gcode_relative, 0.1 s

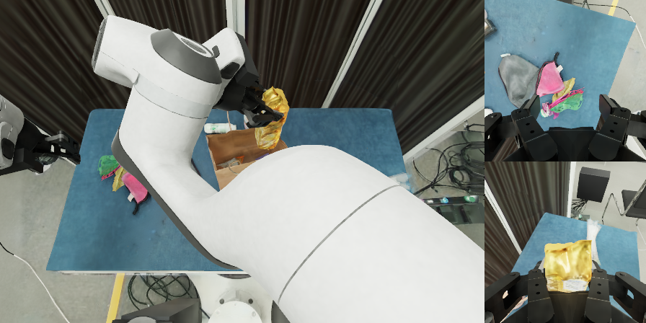R 509 -92 416, 19 -72 -67, -96 -28 3, 41. L 404 377 346, 0 1 -100, -28 96 1, 72. Camera 182 -44 885, 39 2 -92, 2 -100 -2

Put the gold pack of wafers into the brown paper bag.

T1 G91 G1 X-0.1 Y-0.4 Z-0.2 A0.0 B0.0 C0.0 S1.9
T2 G91 G1 X0.0 Y0.0 Z0.0 A0.0 B0.1 C-0.2 S72.0
